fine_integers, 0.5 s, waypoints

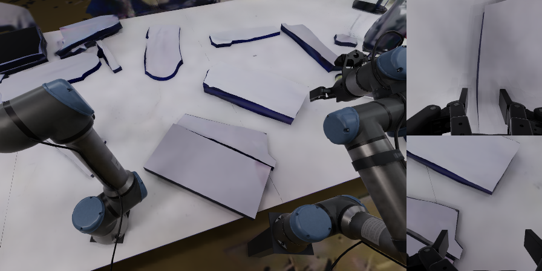R 378 -437 414, 47 2 -88, 2 -100 -2, 88. L 452 621 31, 0 0 -100, -94 33 0, 39. Camera -164 -29 985, 55 3 -84, 4 -100 -1
37826,-43675,41400,-30275,-238,-7608,8758,45233,62053,3075,18167,-25620,41,3926

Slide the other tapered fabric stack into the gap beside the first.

37827,-43676,41401,-30275,-238,-7608,8760,45322,62099,3249,18155,-25623,59,0
